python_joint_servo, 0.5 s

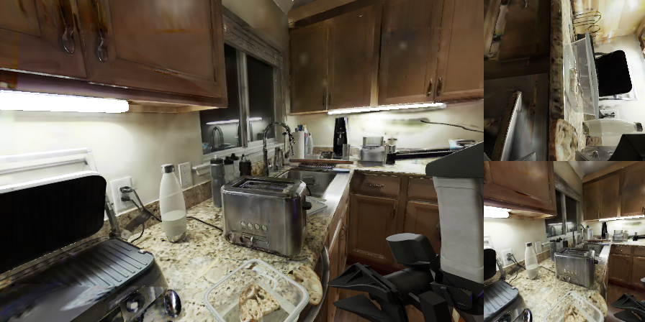R joints -26 112 13 71 -65 -105, 338 -15 4, 74 65 -19, 26 -1 97, 46. Camera 282 419 393, 56 -81 -18, -83 -56 -6
arm.servo_j([-0.459, 1.957, 0.234, 1.244, -1.138, -1.831])
arm.gripper.move(0.046)

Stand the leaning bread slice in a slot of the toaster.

arm.servo_j([-0.458, 1.997, 0.230, 1.305, -1.151, -1.856])
